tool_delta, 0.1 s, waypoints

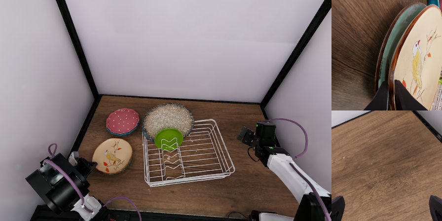R 437 706 475, 27 63 73, 88 14 -45, 88. L -329 818 373, 43 65 63, 49 -75 44, 5. Camera 859, 2 74 67, 100 -2 0

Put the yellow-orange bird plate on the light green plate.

R500500500500500500500 L501500500500501501495
